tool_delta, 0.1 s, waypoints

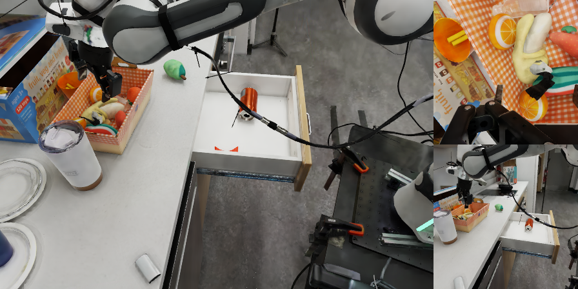R -302 472 564, -36 93 9, 74 34 -58, 80. Camera 809, 0 77 64, 100 0 0

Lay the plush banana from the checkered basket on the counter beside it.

R507497532500500500499
